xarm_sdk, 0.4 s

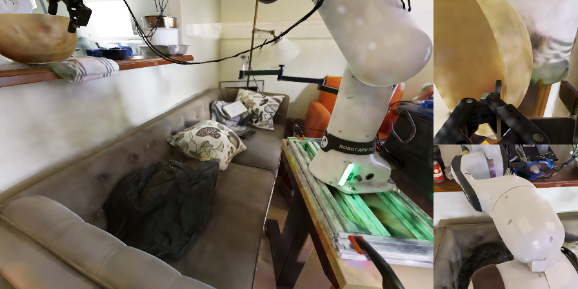R 888 -130 747, 67 -9 -74, -73 12 -67, 70. Camera 319 483 681, 10 -86 -50, -99 -12 0
arm.set_servo_cartesian([887.8, -129.6, 746.6, -137.7, 0.8, -98.4])
arm.set_gripper_position(673)

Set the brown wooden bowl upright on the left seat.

arm.set_servo_cartesian([915.5, -134.5, 737.7, -135.7, 0.2, -98.2])
arm.set_gripper_position(678)
